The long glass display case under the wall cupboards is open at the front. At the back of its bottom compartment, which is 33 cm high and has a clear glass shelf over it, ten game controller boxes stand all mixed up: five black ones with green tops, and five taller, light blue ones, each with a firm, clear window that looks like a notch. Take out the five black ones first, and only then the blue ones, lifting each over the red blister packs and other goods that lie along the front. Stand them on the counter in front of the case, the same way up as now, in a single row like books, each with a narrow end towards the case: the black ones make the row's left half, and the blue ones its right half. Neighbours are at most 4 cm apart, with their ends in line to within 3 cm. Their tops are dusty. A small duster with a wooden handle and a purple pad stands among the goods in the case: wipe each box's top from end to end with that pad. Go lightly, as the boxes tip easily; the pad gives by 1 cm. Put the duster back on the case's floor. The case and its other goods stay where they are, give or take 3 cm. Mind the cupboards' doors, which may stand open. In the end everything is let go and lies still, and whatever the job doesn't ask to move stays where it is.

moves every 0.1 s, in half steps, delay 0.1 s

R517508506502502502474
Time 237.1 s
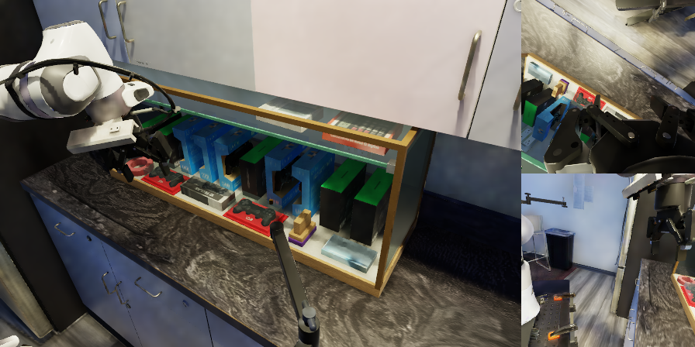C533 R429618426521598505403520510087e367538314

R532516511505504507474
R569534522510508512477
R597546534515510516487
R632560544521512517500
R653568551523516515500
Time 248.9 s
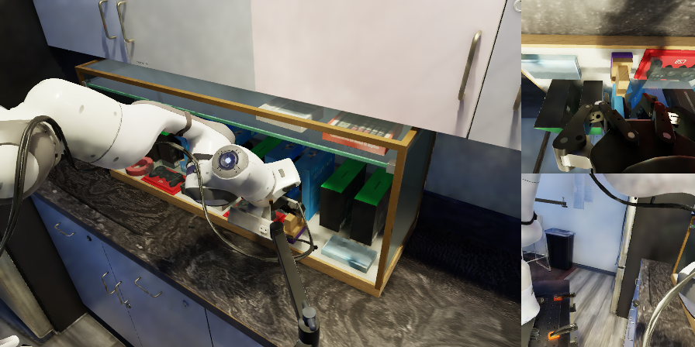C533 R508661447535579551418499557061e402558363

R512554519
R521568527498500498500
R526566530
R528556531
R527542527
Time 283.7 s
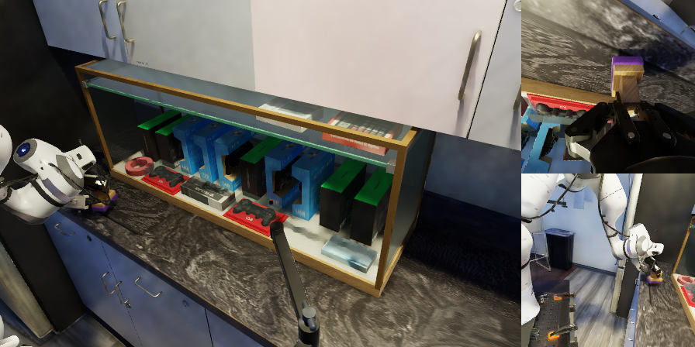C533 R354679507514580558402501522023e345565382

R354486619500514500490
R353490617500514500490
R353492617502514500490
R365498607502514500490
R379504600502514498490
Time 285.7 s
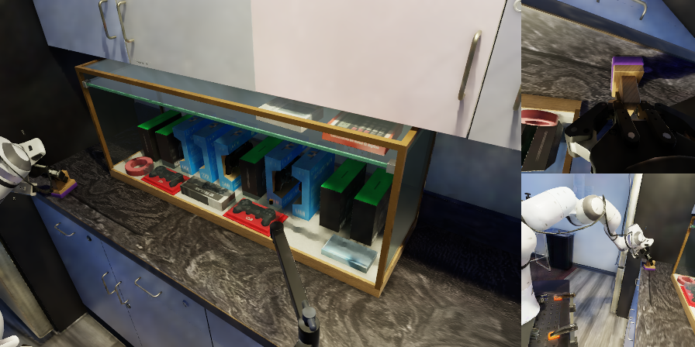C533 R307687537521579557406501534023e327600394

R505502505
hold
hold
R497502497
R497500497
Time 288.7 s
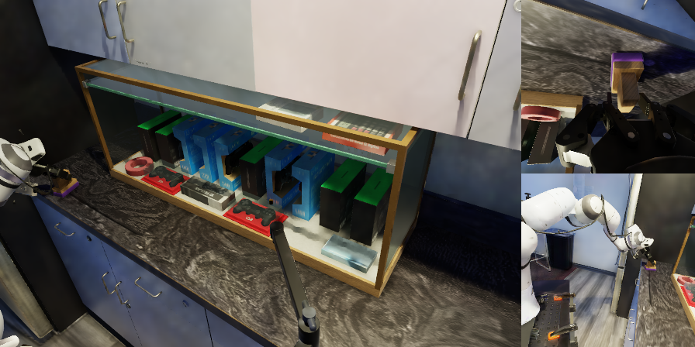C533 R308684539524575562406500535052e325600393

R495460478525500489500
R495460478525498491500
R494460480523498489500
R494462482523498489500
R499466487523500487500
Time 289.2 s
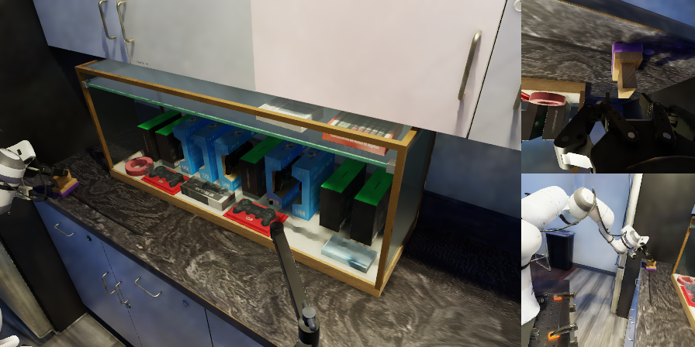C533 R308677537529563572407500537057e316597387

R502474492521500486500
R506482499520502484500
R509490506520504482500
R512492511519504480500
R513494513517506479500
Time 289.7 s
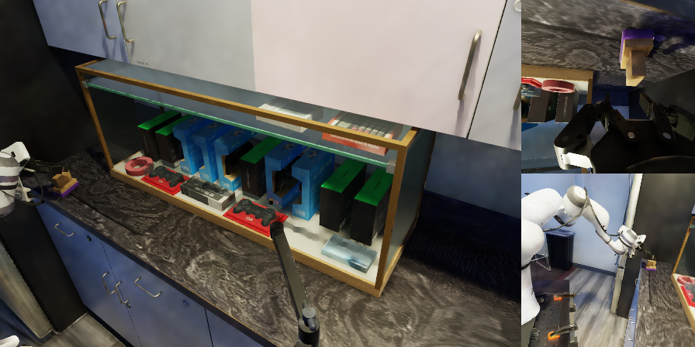C533 R312672535536553577409502542057e310598381

R515494514515508477500
R517492514516510475500
R520490519516512473529
R524490522516512473529
R532492523517512471526
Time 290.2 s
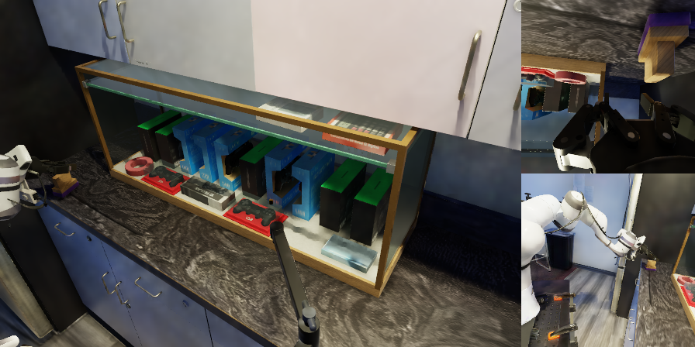C533 R320671536548544576414509550064e306604380

R538492523517512469517
R549492521517512469508
R555492519517510471500
R562492514516508475500
R569492511515506479500
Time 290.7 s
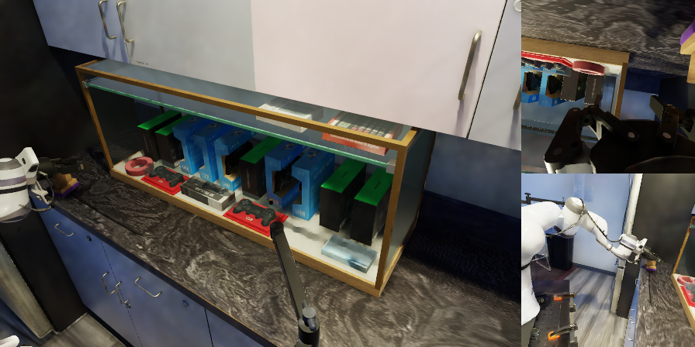C533 R334669538562531572422516560086e306612381

R570492509514502483500
R568494507511500486500
R557494509508496492500e508508508
R548496513507492495500e512502511
R543494518504488499500
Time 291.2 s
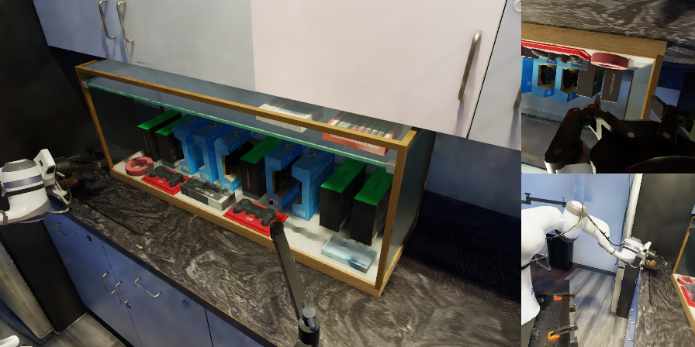C533 R351667538569521570427517567086e307615383

R542494522503486503500
R539492529501484504500
R538490533501484506500
R534490540500482508500
R529490543498480510500
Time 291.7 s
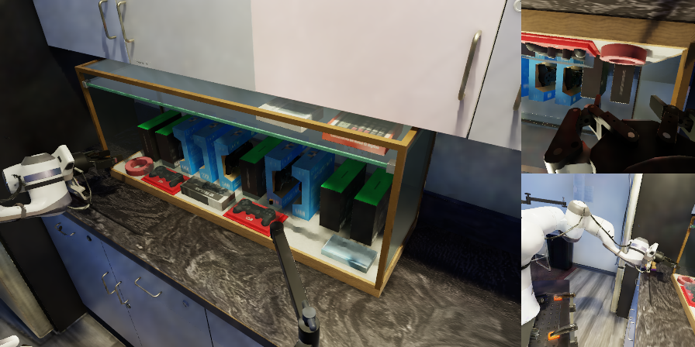C533 R364664541566521572425512565086e311615386

R526490549498478510500
R521488554497476512500
R516484559497476514500
R512482564497474514500
R506482565495474513500
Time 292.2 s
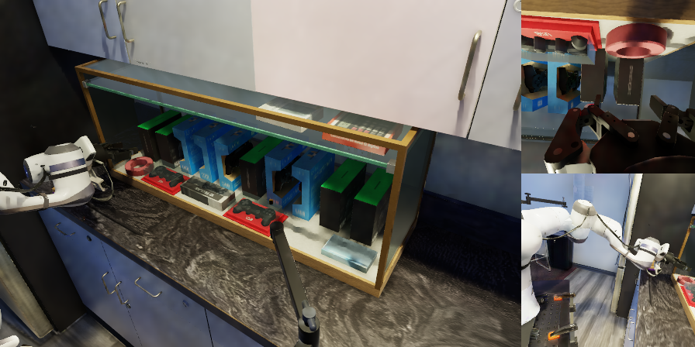C533 R375660547558525577419505559086e319613392

R501484562495472513500
R485492548494478509500
R474498535495482505500
R462506524494486501500
R455510517494486499500
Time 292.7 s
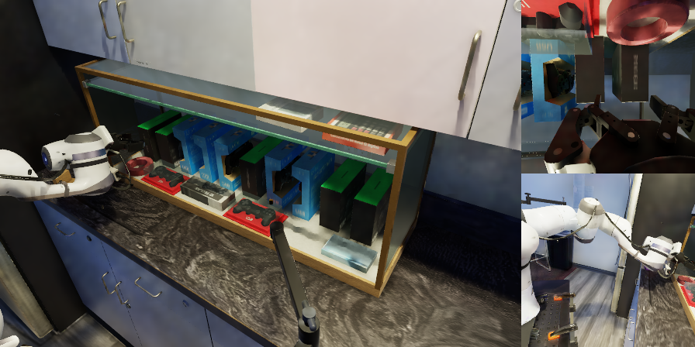C533 R382656554550529581415499553086e330610398

R458512513495488497500
R462512512495488497500
R471510510495490497500
R484506507496494499500
R495502505
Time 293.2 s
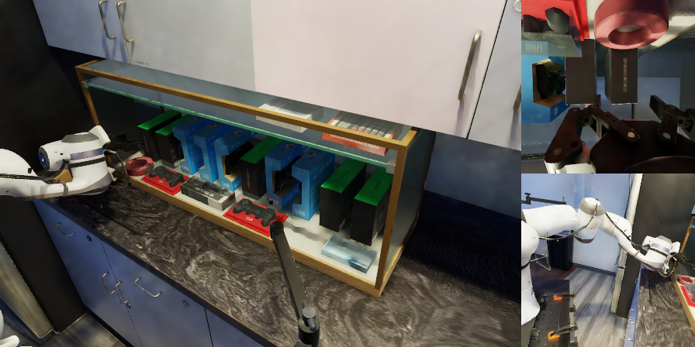C533 R376658555547530583413500549086e330610398

hold
hold
hold
hold
hold
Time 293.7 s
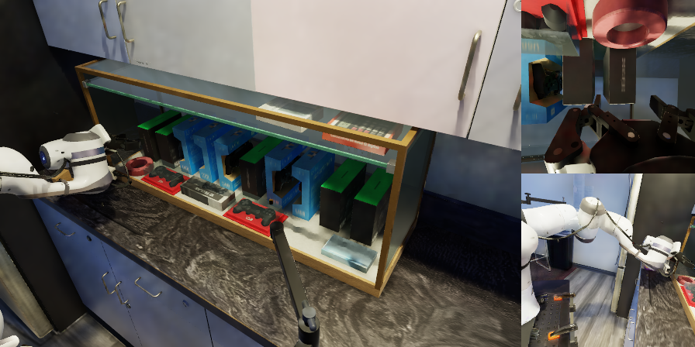C533 R376658556546531583412501548086e332610399

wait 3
R506500508
R512500519502500498500
R518500529505502497500
R522500538505502497500
R525504543505502495500
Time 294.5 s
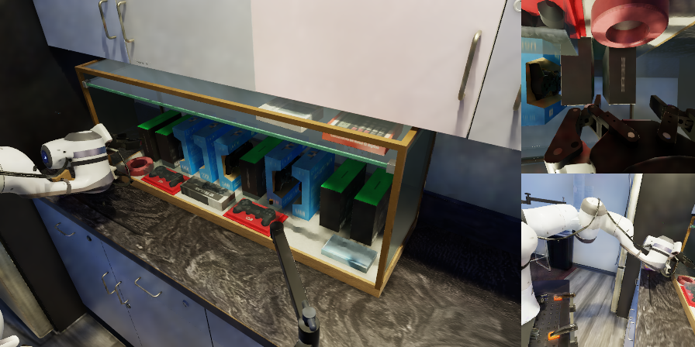C533 R377657557545531584412500547086e334610399

R523508544505502495500
R522512546507502495500
R521514546507502495500
R519516545507502495500
R517520545505502495500
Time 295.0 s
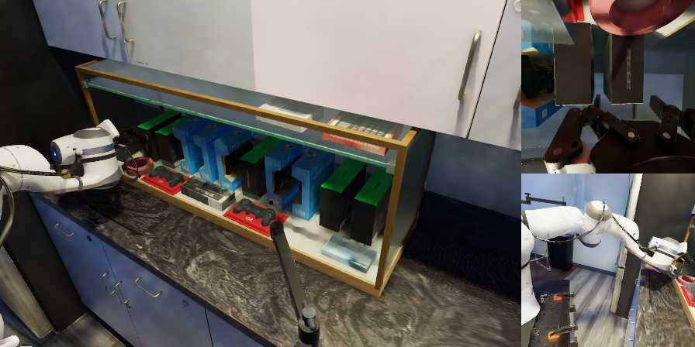C533 R382655564546528585412500547086e343613403

R514522540505502497500
R511524535
R506524530
R503526525502502498500
R498528516
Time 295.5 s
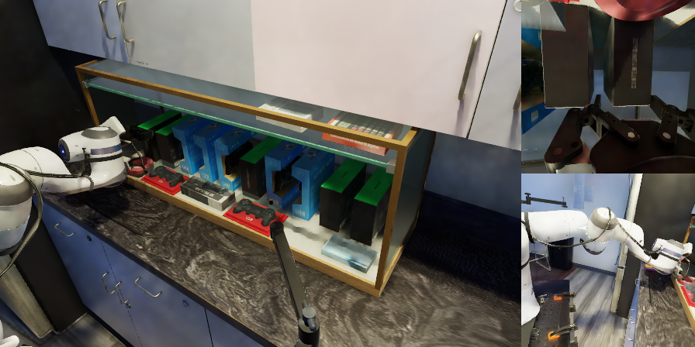C533 R385654570546525585412501548086e354618405

R496532509
R493536503
R492536500
R494536499
R496536499
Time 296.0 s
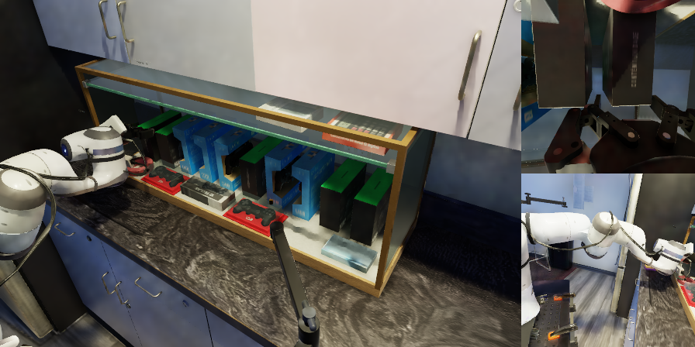C533 R385654571546524585412500547086e360621405

R496532499
R498522500
R500508500
R502496500
R504490501
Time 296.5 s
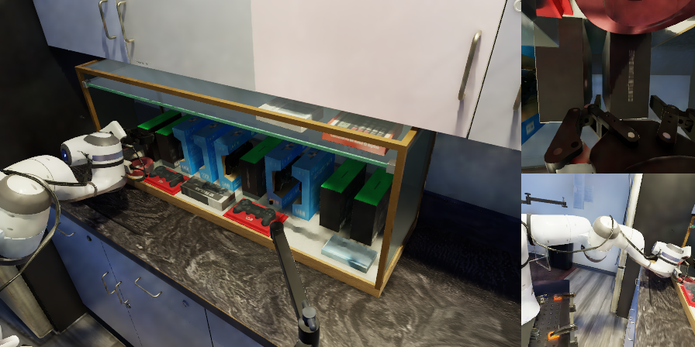C533 R385659571547525585413500548086e361625405

R502492500
R500496500
hold
hold
hold
R500500498500500500460
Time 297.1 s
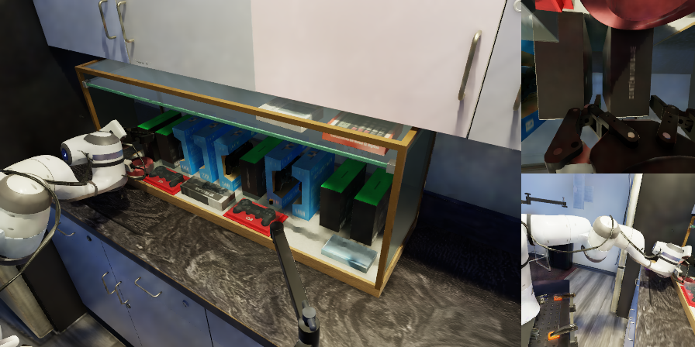C533 R385658571547524585412501548086e361625405

R500500498500500500460
R500500498500500500460
R500500498500500500460
R500502498500500500460
R500502498500500500460
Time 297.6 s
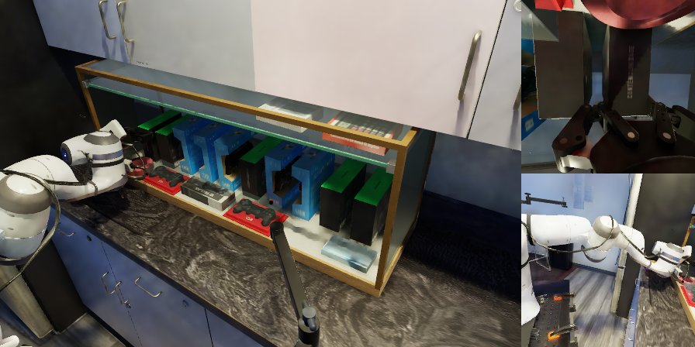C533 R385658571547524585412501548063e361624405

R500502498500500500460
R500502498500500500460
hold
hold
hold
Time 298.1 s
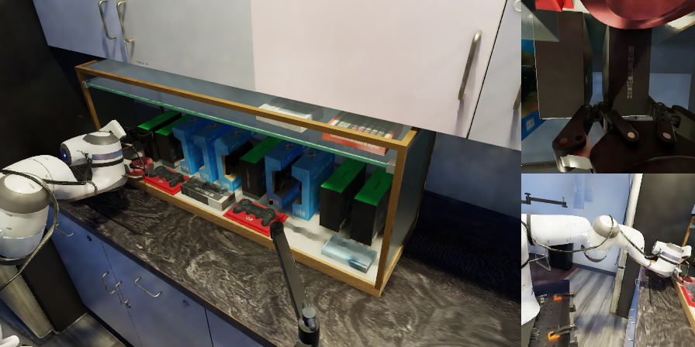C533 R385658571548524585413501549062e360624405

hold
R500488500
R500472498502500500490
R499456496504500499490
R499440496
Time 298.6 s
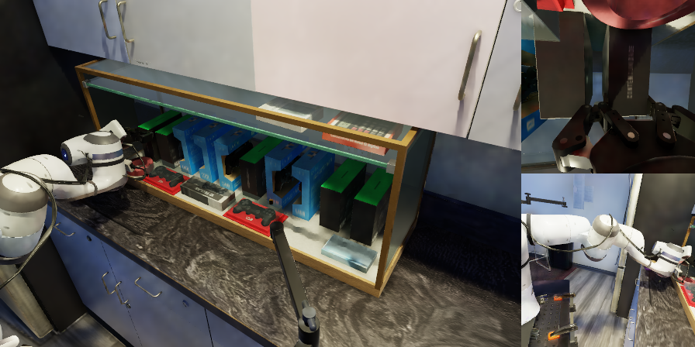C533 R385658571547524585412501548062e359623405

R497428495505502497490
R495420495505502497490
R496420491505502497490
R494424488505500497490
R495426485
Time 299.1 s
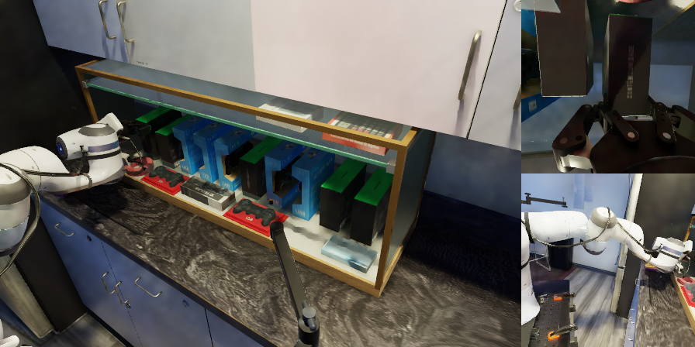C533 R385649570548522585413501549062e353617405

R496428483505502497490
R495430478
R491432475
R488434473500504498490
R487436468
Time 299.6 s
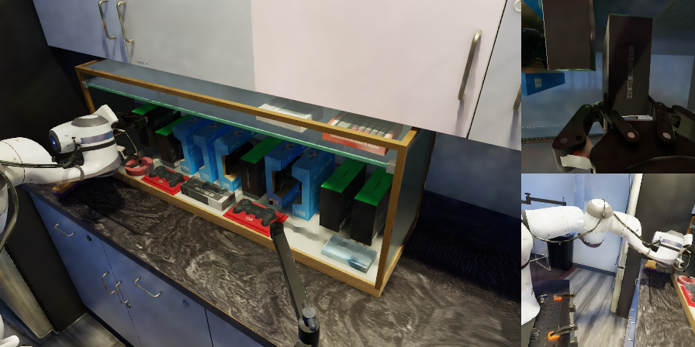C533 R384639567549519585413501550062e345610403

R481438465
R478442462500504500490
R476446462
R472450461500504502490
R468454460
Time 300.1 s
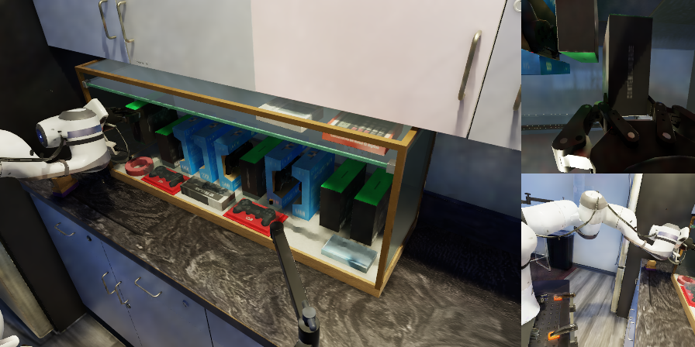C533 R381632561551520584415501552062e335603399

R466458460498504502490
R464460461
R461462463
R461462463498504500490
R461464465
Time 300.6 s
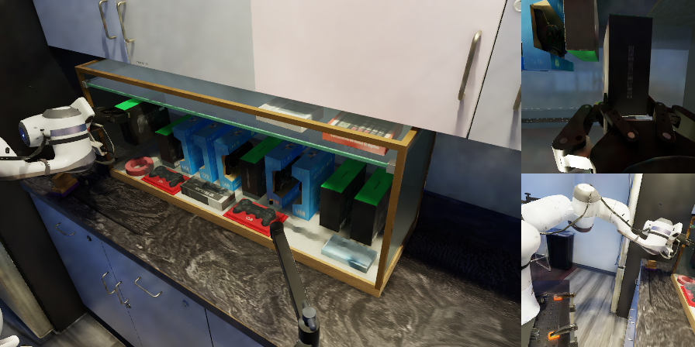C533 R375629553552522583415500553062e326597393

R461464465
R460464467500506498490
R460464467500506498490
R460464467500506498490
R460462467500506498490
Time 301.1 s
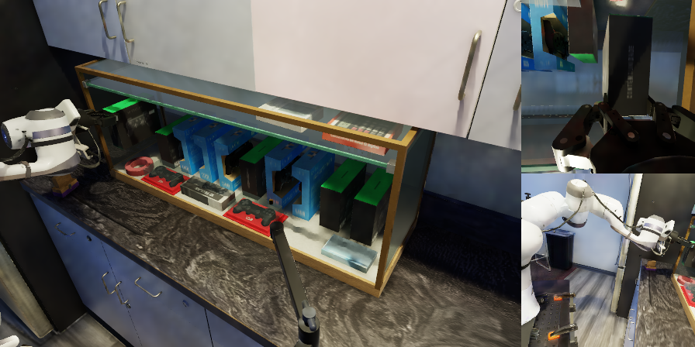C533 R368629546553523582416500554062e318593387

R462462467500506498490
R462462467500506498490
R462462467500506498490
R462460467500506498490
R462460467502506498490
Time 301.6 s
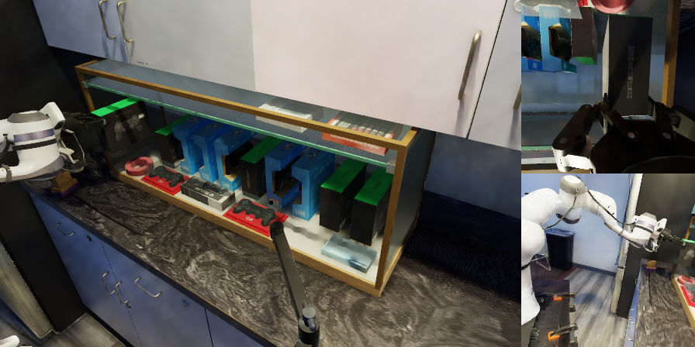C533 R360628540553525581416501555062e312590380

R474460480502506498490
R486462491503506497490
R496462501503504497490
R500462508
R500460510
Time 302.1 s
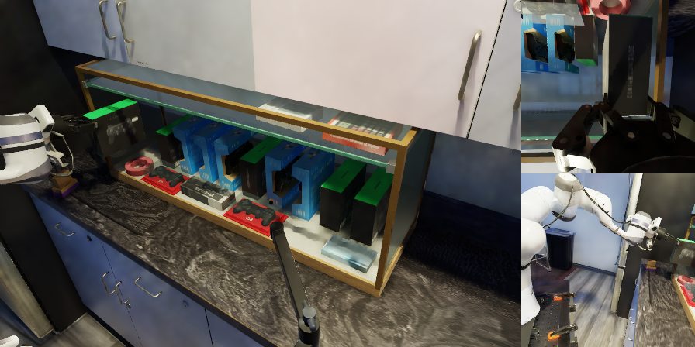C533 R356628535555525580417501556062e308588376

R497460512
R493464511
R492472510
R492484510
R496496507
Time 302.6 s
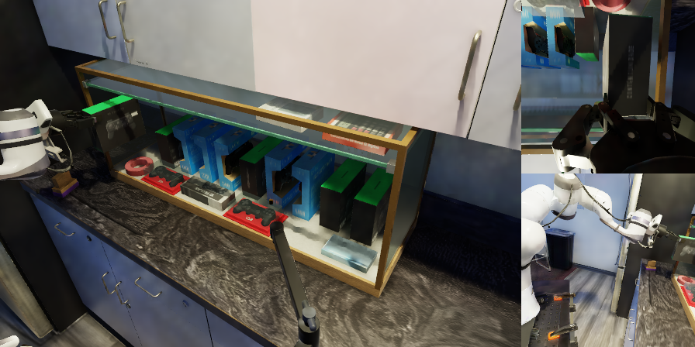C533 R356623535556523580418500557062e309587375

R499504506
R501508504
R501508504
R501508504
R503506505
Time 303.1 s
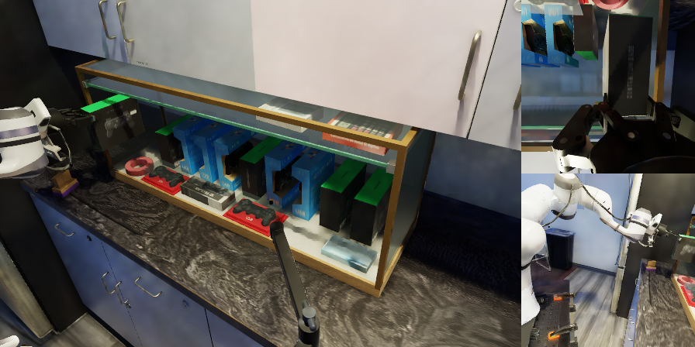C533 R356623536556523580418501557062e309586375

R501504504
R502500502
hold
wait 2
R477500476
R453498455500502500490
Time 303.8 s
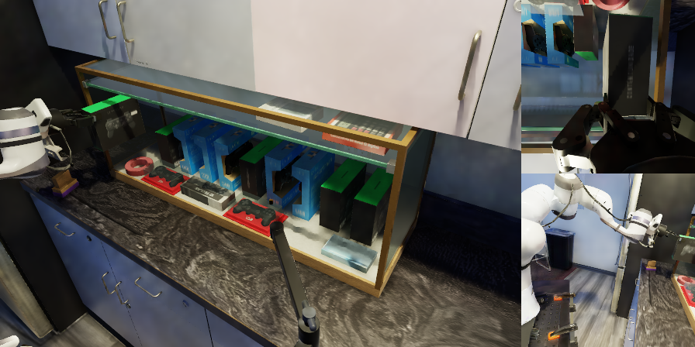C533 R356623536556523580418501557062e309586375

R435500434
R431500415
R439502408500506502490
R451506409501506504490
R462512414501506506490
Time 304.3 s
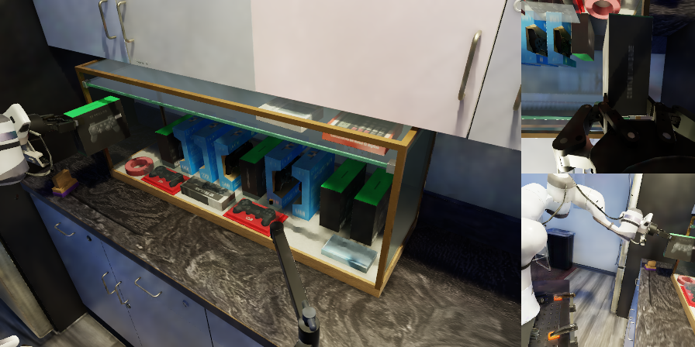C533 R343624529555522580417503556062e303586367

R467518417501506506490
R472528422503506507490
R471534426503506505490
R478544436505504503490
R482552445506502501490
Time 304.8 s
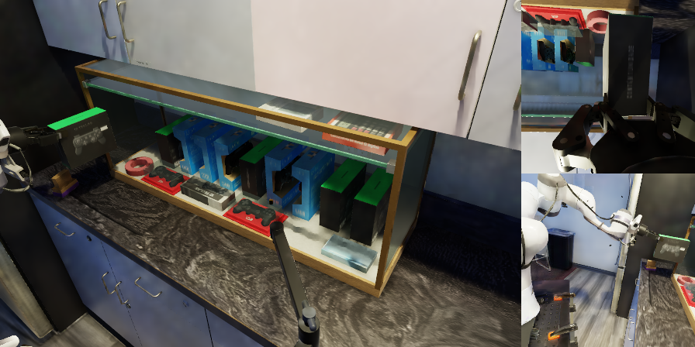C533 R334629518555524580417503556062e297586357

R491562459508502500490
R498568471510500500490
R504574482511498498490
R506580491511494498490
R507584495511494498490
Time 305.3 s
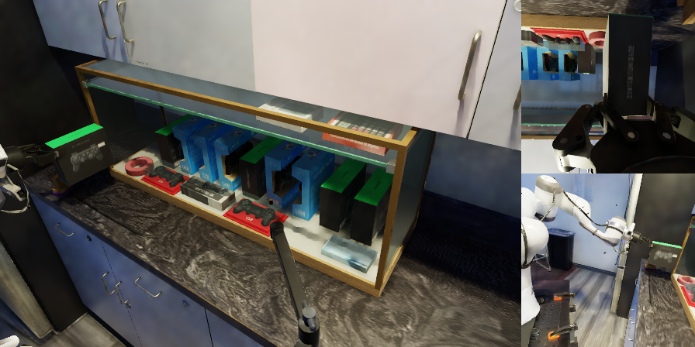C533 R331642513555523580417503556062e292594353

R509588498510492500490
R508578500510494500490
R508568500510496502490
R506550501508498502490
R502536502507498504490
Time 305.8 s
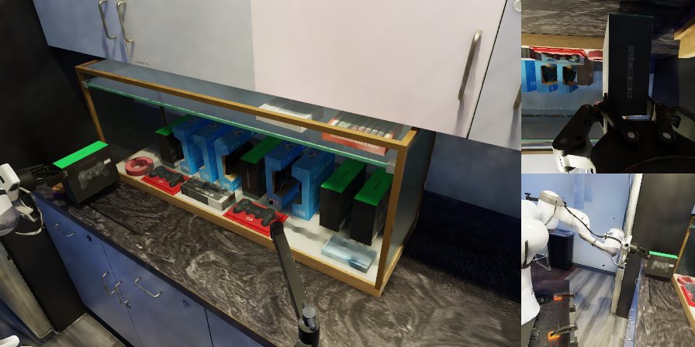C533 R331659512554520582416504554062e288609354

R499516504507498504490
R501502504507498506490
R503492503507498506490
R505490503505498505490
R505488503505498505490
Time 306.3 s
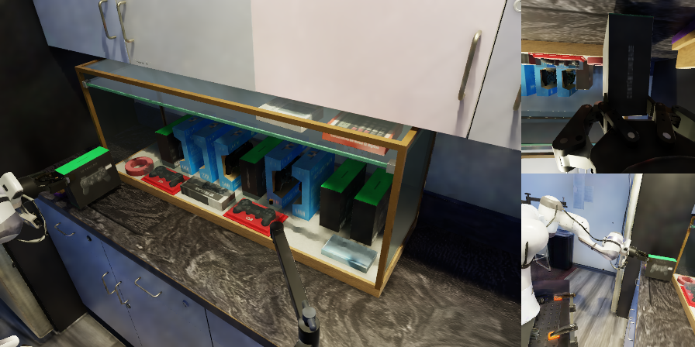C533 R331664512553519583416504553062e288614354

R506488501505500505490
R506488501505500505490
R506490499
R505494497
R505498495
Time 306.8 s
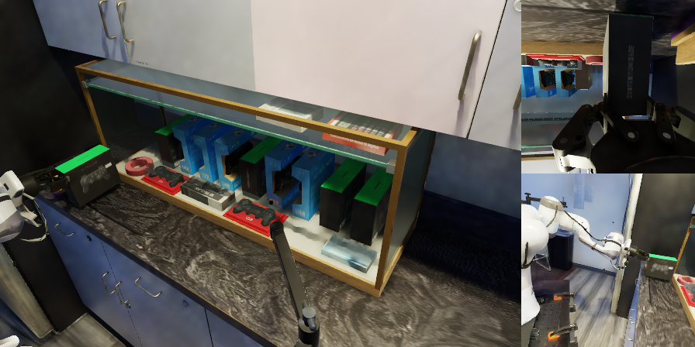C533 R331663513552519583415501553062e288614354

R503500495
R501500496
R499498496
R497498495
R497498495
R497498495
hold
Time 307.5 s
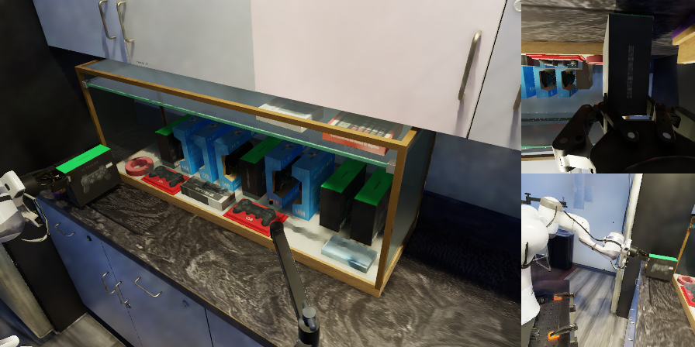C533 R331663512552518583415500553062e288615354

hold
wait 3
R498512498
R495524493
R492536488
R491544486
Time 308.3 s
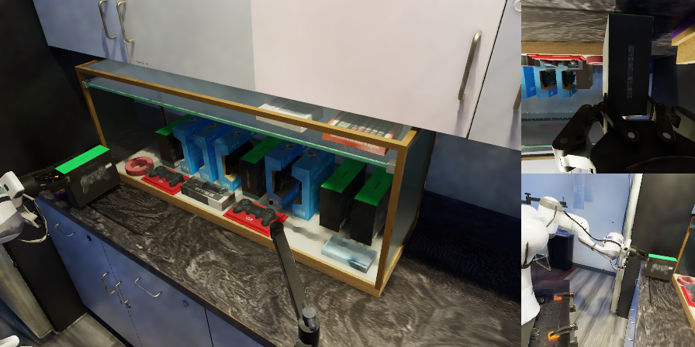C533 R331663512552519583415501553062e288615353

R492536488
R497524493e500502500
R501512496500502500514e502494502
R502506498500502500507
R502508498498502500507
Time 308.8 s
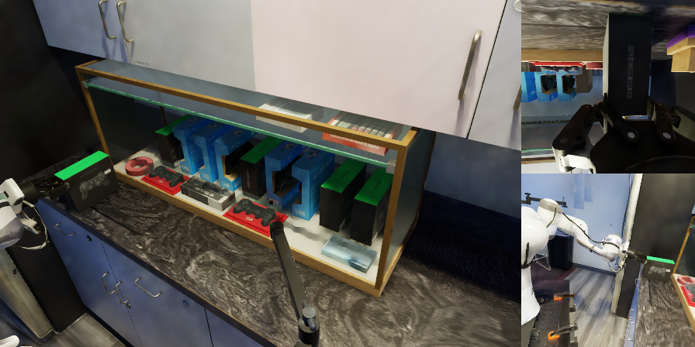C533 R330668510552519584415500553065e287617352

R502508498
R502508498
R500508500
R498508500
R496508501
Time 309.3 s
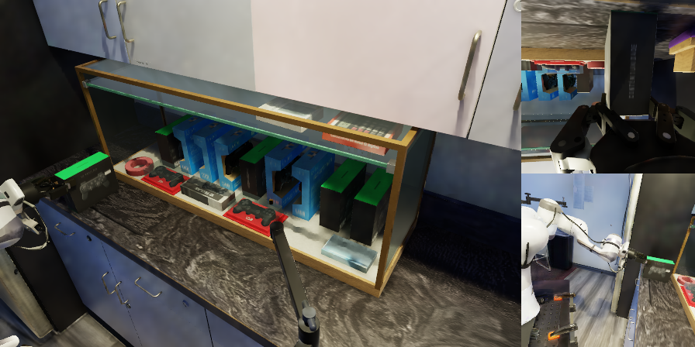C533 R330668510552518583415501553069e287617352

R496506501
R497504503
R498480500
R497458495
R494440488496500501505
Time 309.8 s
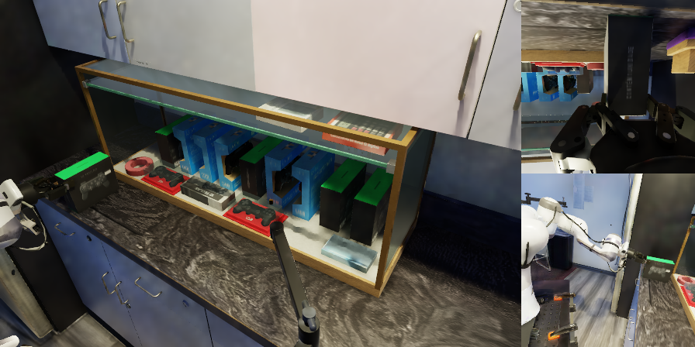C533 R329668510552519583415500553069e287615352

R494428482494500501505
R499430477494500501500
R502438474494500501500
R524456483492500498500
R544468494490500498500
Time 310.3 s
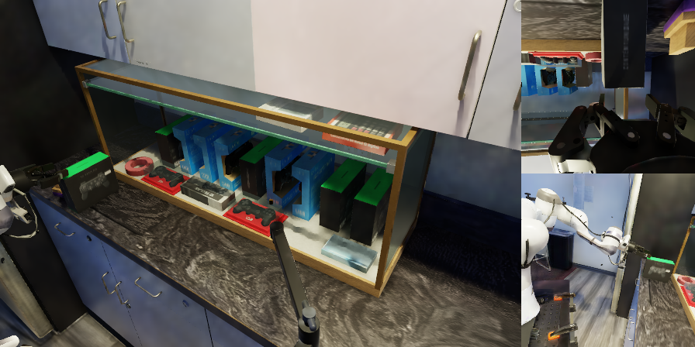C533 R328656509552521583415499553074e288605352

R581484514486498497509
R608494532484498498509
R627500547482496500507
R634504553482496500500
R615502552484494500500
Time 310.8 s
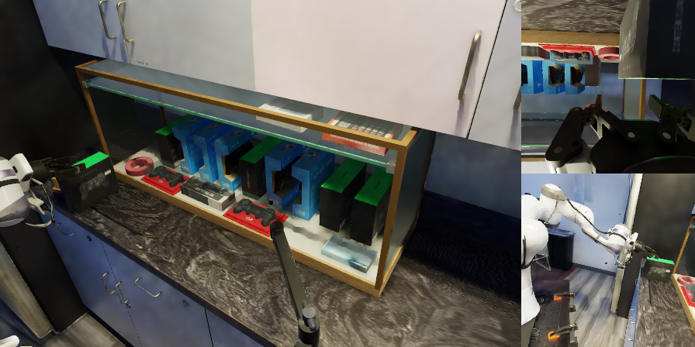C533 R346654513555526579417503556083e293600359

R593500550487492501500
R572498545490492500500
R558500542490492500500
R552502542492494500500
R550506544492494500500
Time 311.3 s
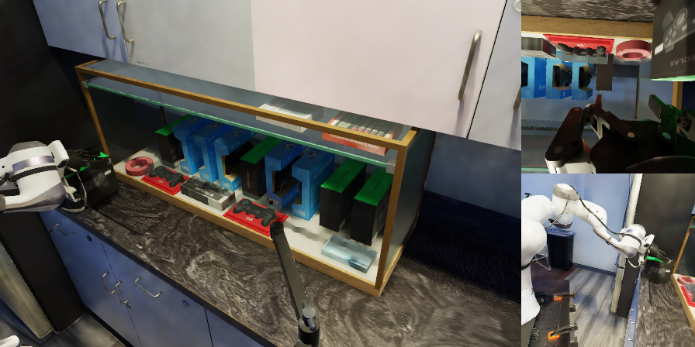C533 R366653521556532577418505557083e302599373

R549512548493494503500
R550514550493494503500
R549516554495494503500
R547518558495494503500
R546520560497494503500
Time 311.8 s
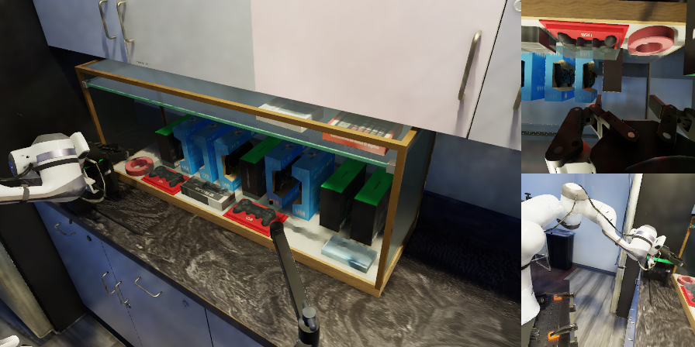C533 R379652528557533575419504559083e311598383

R546522560497494503500
R547522558497494503500
R547524558497492503500
R544524553497492503500
R540526548497492503500
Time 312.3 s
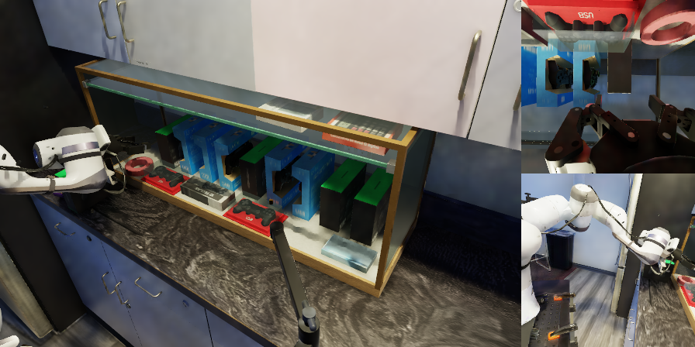C533 R391652538557533575420501560083e323598391

R519530533495492503500
R501534521496492501500
R486536509494492501500e502524509
R479538503494492501500
R480542500494492501500
